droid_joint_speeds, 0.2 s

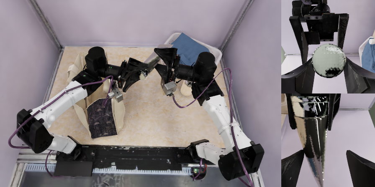R joints 16 64 61 4 -60 -91, 299 -86 417, 23 97 1, 0 0 100, 83. L joints -34 82 71 8 68 93, 255 -42 396, -22 -98 -2, -1 2 -100, 49. Camera -159 -41 965, 48 2 -88, 2 -100 -1

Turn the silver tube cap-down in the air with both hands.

[-0.06, -0.03, -0.01, -0.01, -0.04, 0.01, 0.05, 0.01, 0.01, 0.01, 0.01, 0.03, 0.00, 0.94]
